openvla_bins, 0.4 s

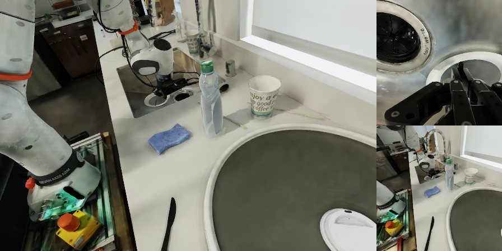R -131 -162 1017, -9 45 89, -82 47 -32, 9. Camera 415, -18 -72 -67

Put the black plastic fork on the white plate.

128 128 128 128 128 129 1
